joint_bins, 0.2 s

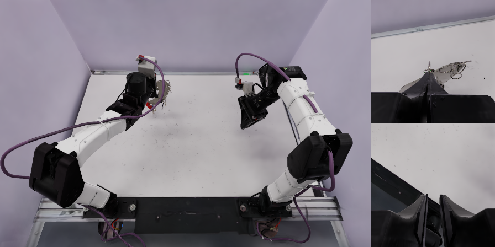R joints 5 97 94 -83 -25 -20, 277 -222 209, 3 42 -91, 45 -82 -36, 15. L joints -26 86 63 8 -15 -3, 443 139 264, 95 -18 -24, -19 -98 -3, 1. Camera -110 11 854, 52 0 -86, 0 -100 0

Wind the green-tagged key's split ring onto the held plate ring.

128 128 128 128 128 128 42 129 130 130 128 127 128 0
